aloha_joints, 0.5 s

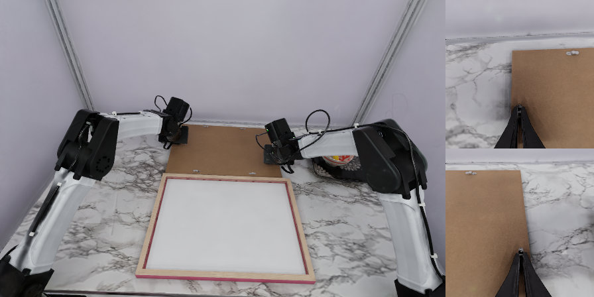R joints 29 131 89 -10 21 24, 518 -186 23, 68 -4 -73, -4 -100 1, 7. L joints -24 146 118 -24 -18 -17, 595 190 31, 67 4 -74, 1 -100 -5, 7. Camera -167 24 640, 76 -2 -65, 1 -100 4
[-0.412, 2.550, 2.060, -0.424, -0.311, -0.304, 0.07, 0.508, 2.288, 1.551, -0.177, 0.367, 0.415, 0.08]

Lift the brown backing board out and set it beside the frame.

[-0.395, 2.584, 2.053, -0.343, -0.282, -0.296, 0.00, 0.503, 2.304, 1.534, -0.114, 0.332, 0.365, 0.00]
